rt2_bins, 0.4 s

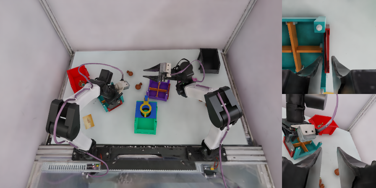R 355 13 261, 4 99 11, 88 -9 46, 26. L 289 200 70, 23 -34 -91, -82 -58 1, 15. Camera -174 13 968, 50 3 -87, 1 -100 -3

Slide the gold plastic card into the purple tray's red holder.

0 128 128 128 128 128 128 175 126 131 157 129 128 133 206
